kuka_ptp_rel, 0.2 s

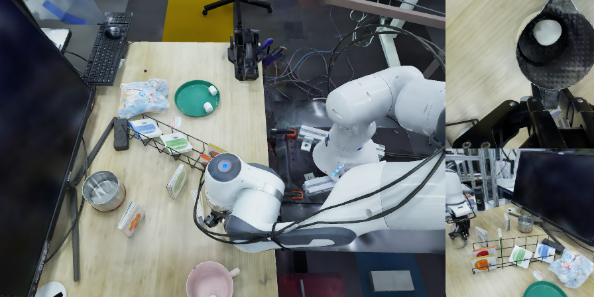R joints 115 52 -75 -143 74 129 22, 376 224 69, 0 0 -100, 65 76 0, 26. Camera 367 506 972, 2 -50 -87, -100 -3 0

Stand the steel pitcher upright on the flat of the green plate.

PTP_REL {A1 0.00, A2 0.00, A3 0.00, A4 0.00, A5 0.02, A6 0.00, A7 -0.05}
GRIP(0.0)
